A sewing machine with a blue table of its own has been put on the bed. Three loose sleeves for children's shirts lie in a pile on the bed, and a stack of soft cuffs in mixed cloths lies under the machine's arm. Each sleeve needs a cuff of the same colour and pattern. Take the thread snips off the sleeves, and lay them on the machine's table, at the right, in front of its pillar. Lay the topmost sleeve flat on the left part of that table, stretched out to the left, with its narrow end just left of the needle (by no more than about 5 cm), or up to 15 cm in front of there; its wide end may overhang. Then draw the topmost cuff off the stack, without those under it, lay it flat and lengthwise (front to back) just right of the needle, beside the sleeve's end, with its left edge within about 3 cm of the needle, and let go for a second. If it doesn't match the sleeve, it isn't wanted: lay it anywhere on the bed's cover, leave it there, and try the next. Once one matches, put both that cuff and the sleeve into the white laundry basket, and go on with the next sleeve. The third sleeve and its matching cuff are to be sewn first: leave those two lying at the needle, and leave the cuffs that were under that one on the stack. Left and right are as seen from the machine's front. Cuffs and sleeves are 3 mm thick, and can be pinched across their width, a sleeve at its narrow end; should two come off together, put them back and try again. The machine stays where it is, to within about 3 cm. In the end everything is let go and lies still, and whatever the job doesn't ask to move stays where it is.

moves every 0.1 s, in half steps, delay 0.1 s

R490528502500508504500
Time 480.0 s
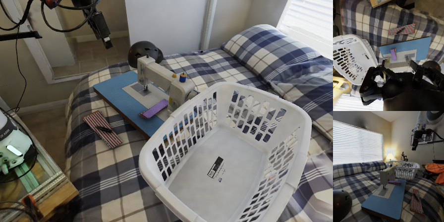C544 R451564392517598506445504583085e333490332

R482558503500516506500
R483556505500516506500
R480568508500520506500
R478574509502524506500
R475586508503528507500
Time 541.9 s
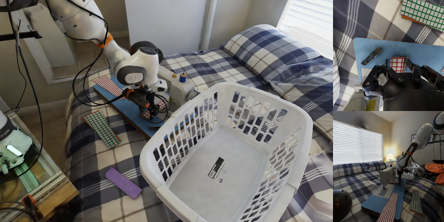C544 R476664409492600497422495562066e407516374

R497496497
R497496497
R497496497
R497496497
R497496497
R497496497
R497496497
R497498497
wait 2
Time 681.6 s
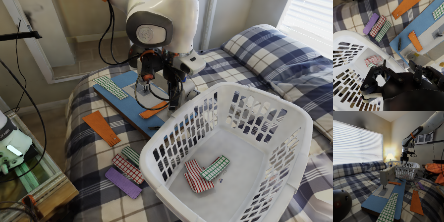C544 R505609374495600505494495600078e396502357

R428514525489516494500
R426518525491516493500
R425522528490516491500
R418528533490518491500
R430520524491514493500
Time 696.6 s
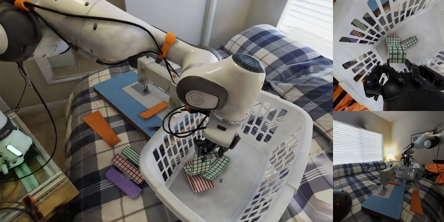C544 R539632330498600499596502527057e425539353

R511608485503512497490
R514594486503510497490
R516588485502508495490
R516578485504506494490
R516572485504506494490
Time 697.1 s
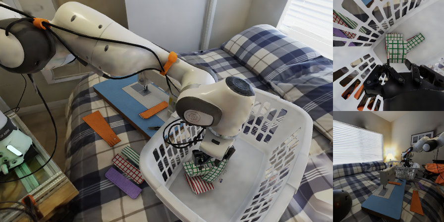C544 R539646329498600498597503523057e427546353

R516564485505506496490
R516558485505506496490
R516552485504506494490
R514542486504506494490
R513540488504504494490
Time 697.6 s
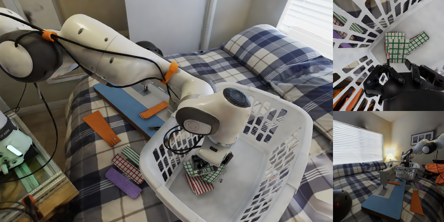C544 R539653329497600498598503522057e428551352

R513538488504504494490
R513540488505504496490
R512544487505504496490
R512540487505504496490
R509536486505504496490
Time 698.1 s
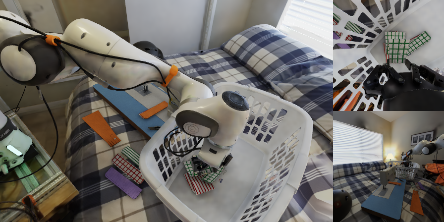C544 R540656329498600498598503522057e429553352

R510530487505506496490
R510526487504506494528
R510524487504504494528
R508524488505504496527
R506522487505504496517
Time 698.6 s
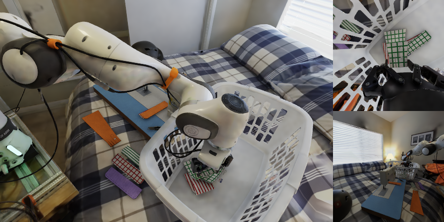C544 R540658329498600498598502521072e429554351

R505516491503502497508
R505508496
hold
R502496506
R500496504
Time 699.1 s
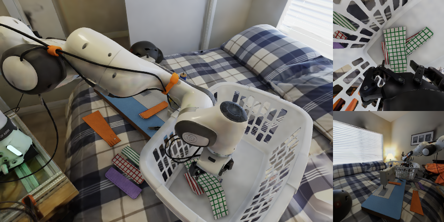C544 R541661327500600500598500519085e429556349

hold
R496498500
R496498500
R496498500
R496498500
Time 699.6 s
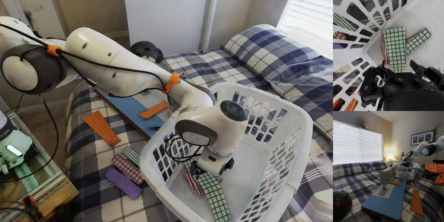C544 R541661327500600500598500519085e429556349

R496498500
R496498500
R496498500
R495498498
R495500498
R495498498
R495498498
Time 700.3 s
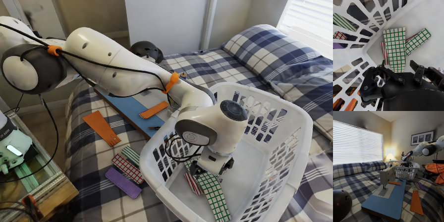C544 R541661328500600500598500520085e429556350

hold
hold
hold
hold
hold
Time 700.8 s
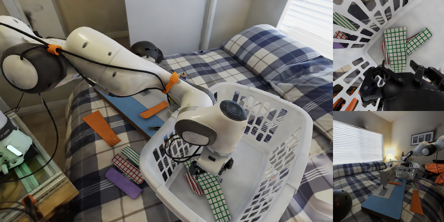C544 R541661327500600500598500520085e429556350

hold
hold
hold
hold
R501472502
R499440503
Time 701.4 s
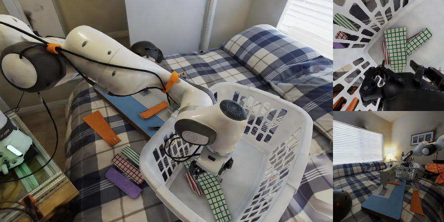C544 R541660327500600500598500520085e429554350

R484398509501494502500
R467368515499488503500
R439356526499482507500
R417354535497478508500
R396366542497472510500
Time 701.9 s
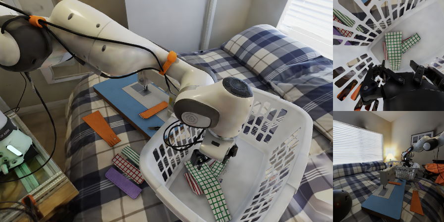C544 R540642330502600500597498526085e425541353

R381378548496468510500
R367392551497466510500
R362400553497466508500
R370416548498468505500
R383430542498472501500
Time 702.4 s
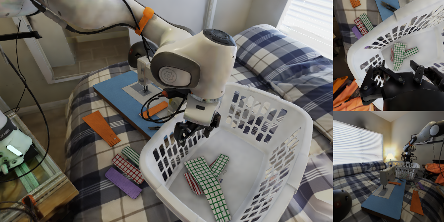C544 R522620340498600500590502544085e411517358

R398442535497476499500
R428460518497482497500
R432468519496484495500
R433472520495484493500
R427472527495484493500
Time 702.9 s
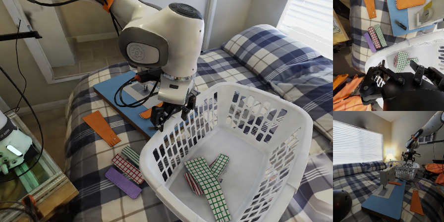C544 R505612348497600502583502555085e396502358

R446472522495488493500
R444480522497488493500
R442490521496490491500
R432500525496490491500
R452496519496492491500
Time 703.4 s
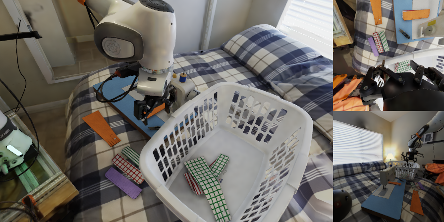C544 R491612355498600503579500561085e384495357

R452504521496494491500
R454512520494496491500
R449524523494496491500
R466516518494498491500
R468522517494500491494
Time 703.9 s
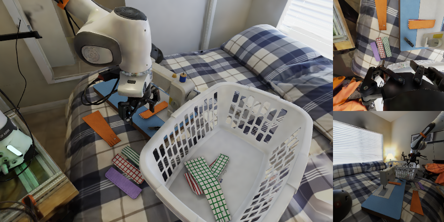C544 R478618361499600503576498566085e376491355

R470526516493500492494
R465536520493500492500
R478524515493500492500
R481528516493502492500
R481532516494502491500
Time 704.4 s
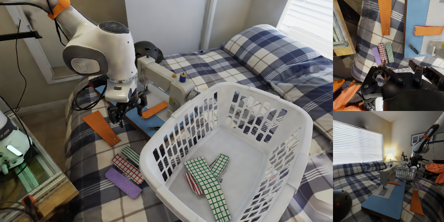C544 R467627365500600502574499567078e373490355

R475542519493500492500
R488530513495500493500
R489536515493500494500
R491544516493502494500
R488556520493502494500
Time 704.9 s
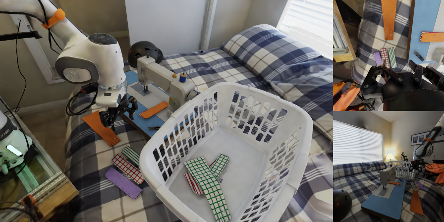C544 R457636368500600501573499568078e373491356

R500548517493502494500
R500554517494502496500
R501560519494502496500
R496570523494502496500
R504558522494504496500
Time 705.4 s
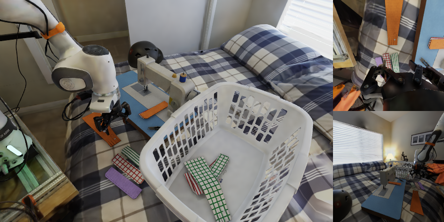C544 R448647371500600498572501569078e377492360

R505564524494504496500
R506570526496504495500
R500580528
R507566523
R511566522497502497500
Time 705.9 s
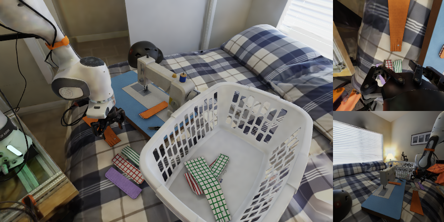C544 R441659374500600496572503569078e385497366

R518562519
R522560517
R525558518
R527552519
R533540519
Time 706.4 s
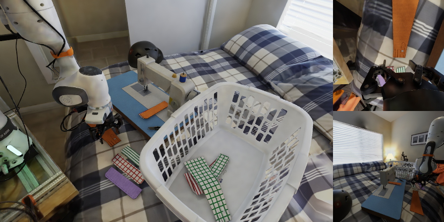C544 R436669375500600494571504570078e392502372

R538534519
R540532519
R540530519
R540532519
R540532519502504499500
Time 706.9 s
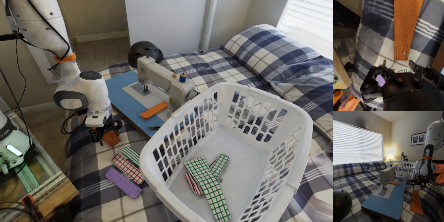C544 R435673375500600493571504570078e396506374

R540532520
R540528520
R540522520503506497500
R540518519503506497500
R540514519503506497500
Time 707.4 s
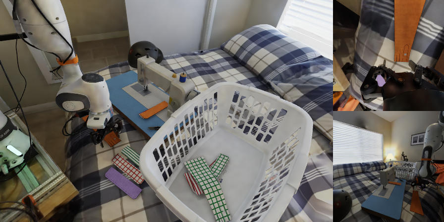C544 R435676375500600493571505570078e398508375

R540512519503506497500
R540512519503504497500
R535512516
R526510511
R514506507
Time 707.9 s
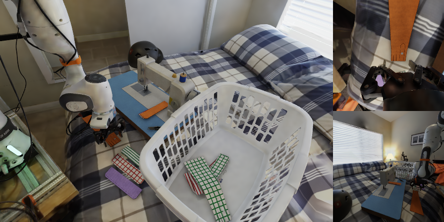C544 R439677377501600494572504569078e400510375

R506502504
hold
R496496501
R496496500
R496496500
R496496500
R496496500
R496496500
R496496500
R496496500
R497496499
R497496499
R498494501
R500494500
R500494500
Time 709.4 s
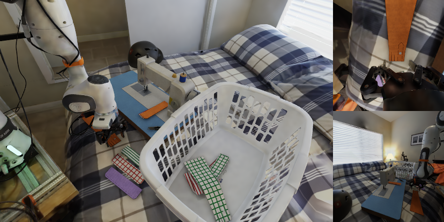C544 R440678377501600494573503569078e401511376

hold
hold
hold
hold
hold
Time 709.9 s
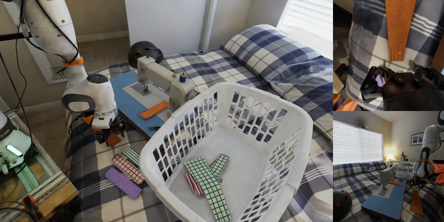C544 R440677377501600494573503569078e400510375

hold
R501508497500500500495
R501514497502500499495
R501518497
R503524497
R503530497
R506530498
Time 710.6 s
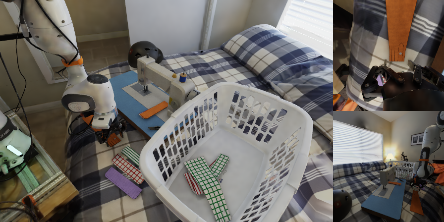C544 R440677377500600494573504569073e401510375

R508526499
R511522500
R513520501
R513518501
R513518501
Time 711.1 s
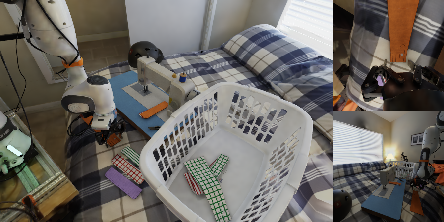C544 R439679377500600494573504568073e402511375

R511518500
R508514499
R506510500
R503504501
hold
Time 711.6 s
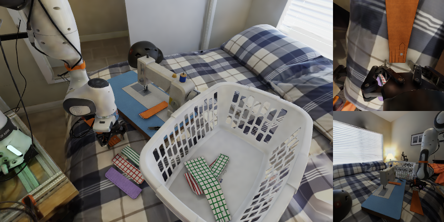C544 R440681377501600495573503569073e404514375

R498496501
R498494501
R500494500
R500494500
R500494500
R497494499
R499494498
R497494499
R497496499
R497496499
R497496499
R497498497
R495498498
R495498498
hold
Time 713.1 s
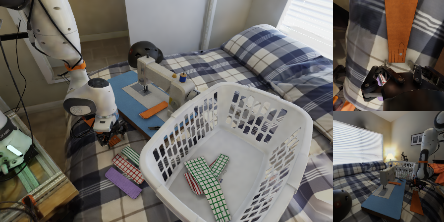C544 R441681377502600495573502569073e404514375

hold
hold
hold
hold
R500502500500500500473
R500502500500500500473
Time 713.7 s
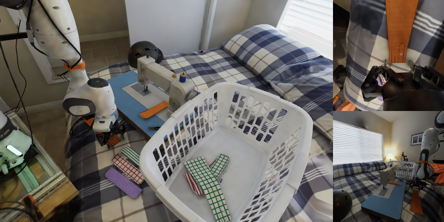C544 R440681377501600495573502569072e404513375

R500502500500500500476
R500502500500502500486
R500502500500502500489
R500502500500502500489
R500502500500502500489
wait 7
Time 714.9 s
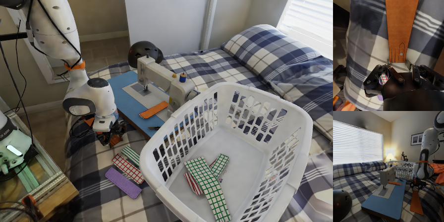C544 R440681377502600495573502569057e404513375

hold
R496470506
R492436512503500501490
R475396529
R460360544
R443340557504498500490
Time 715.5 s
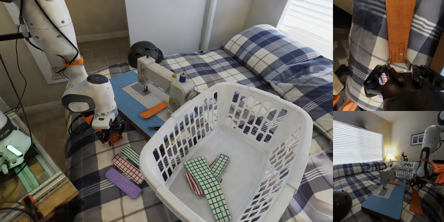C544 R440675378501600495573503568057e399509373

R447374549
R440374550506498500490
R438374544
R437362547504498500490
R433350559506500500490
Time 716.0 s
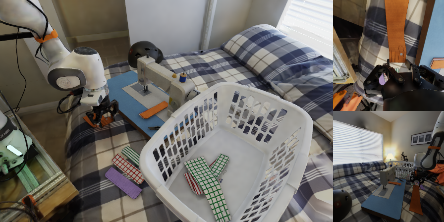C544 R432653388500600496573503568057e375493367

R433344564508500499490
R437342568508500499490
R440346571507498497490
R446354580506496498490
R451360587
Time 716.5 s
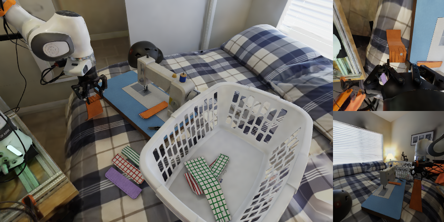C544 R421628401498600499573502568057e353487345

R463372601
R471382615500498500490
R482408615
R490432610
R496450603497500503490
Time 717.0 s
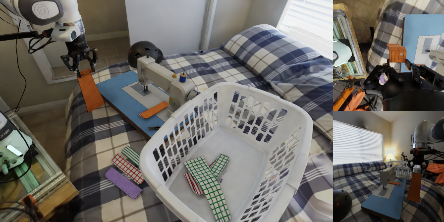C544 R413606419499600500572500570057e345488337

R502472579
R503480583
R504484591497498503490
R500482603
R503486587
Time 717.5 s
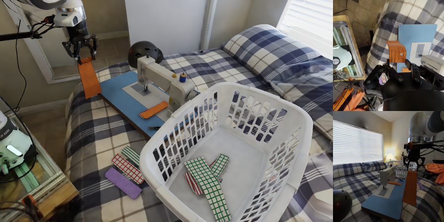C544 R411600433498600501571501570057e348487343

R502490590495500504490
R501494594495500504490
R501494605
R502496592
R501500594497500503490
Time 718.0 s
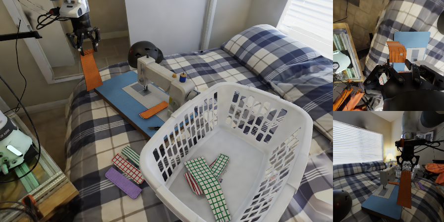C544 R410598448496600500571503571057e353487354

R503500598
R502500607497498503490
R502502590
R505512593497498503490
R509522598496500506490
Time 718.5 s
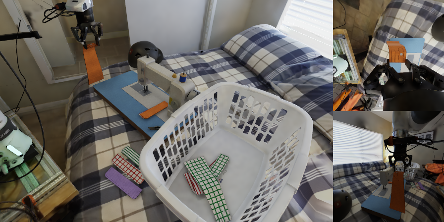C544 R409597462495600499570504572057e358488365

R510528606496500506490
R511526586
R522548560
R532568532
R542584518
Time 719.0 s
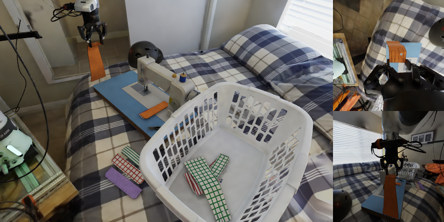C544 R409602474493600497569507572057e363492376

R538566515
R542568503
R544570491
R548576479
R539566480
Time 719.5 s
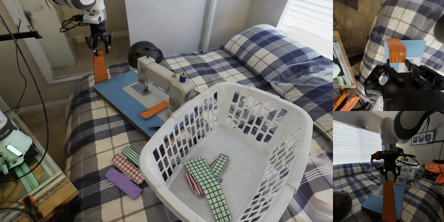C544 R415615473492600496570509571057e367495382

R540570475
R540572475504496499490
R542580470504496499490
R536568477
R537572474
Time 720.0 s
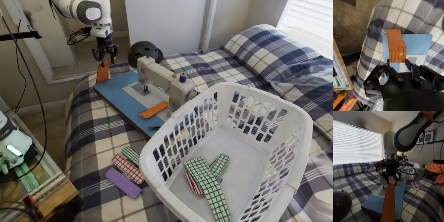C544 R421627467492600496570509571057e370498385

R539574474
R544582470
R538568476
R537572474
R539574474
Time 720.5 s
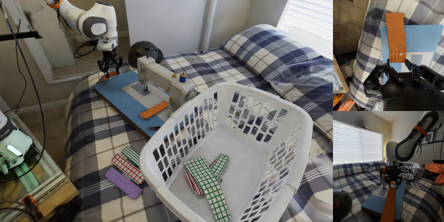C544 R426638461492600496570509571057e374501388

R542582470
R537568474
R539572474
R539570474
R539570474
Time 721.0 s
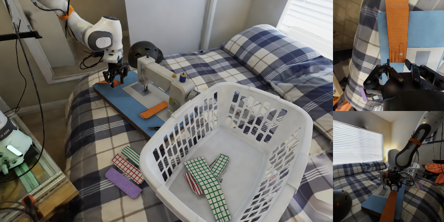C544 R432651455492600496570509571057e380506392

R533558480
R530552484
R527544487
R527538491504496499490
R526532494
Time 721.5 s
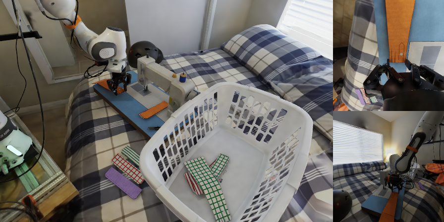C544 R436660450491600496570509571057e384510395

R524528495
R523526497
R522524500
R522524500
R522526500
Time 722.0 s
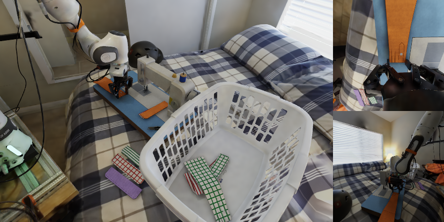C544 R438663447491600496570509571057e387512395

R520522503
R517518506
R514514509
R513512510
R513512510
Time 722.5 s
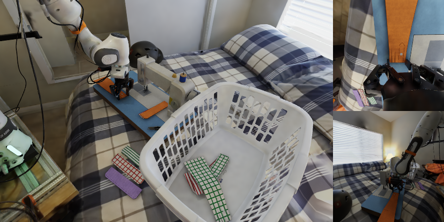C544 R439665446491600496570509571057e388513395

R509510507
R506508504
R503504503
hold
hold
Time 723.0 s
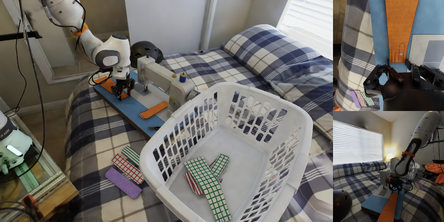C544 R441666447492600497569507572057e389514396

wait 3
R503500492
R509500486
R509500486
R506500489
R501500493500500500517
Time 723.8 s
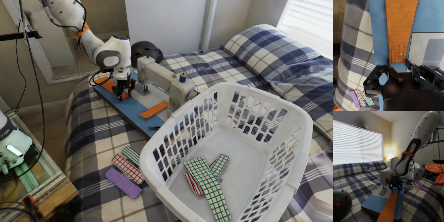C544 R442666446492600498569507572057e389514396

R499500496500500500517
R497500497500500500517
R497500497500500500508
R497500497
hold
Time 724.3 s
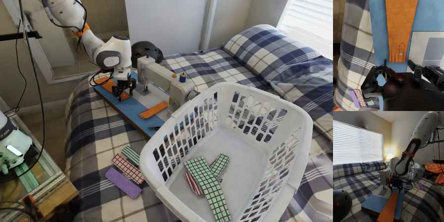C544 R442666446492600498569507572074e390514396

hold
hold
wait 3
R498476494501492497500
R498454490501484497500
R499452477503472497500
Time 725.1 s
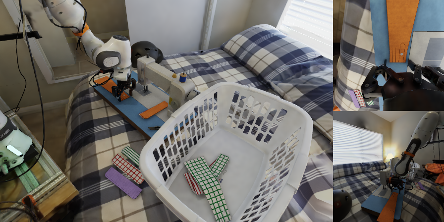C544 R442666446492600498568507573074e389514395

R499456466502460495500
R503470454500452496500
R507486448500448494500
R512496450500446496500
R517500452500446496500
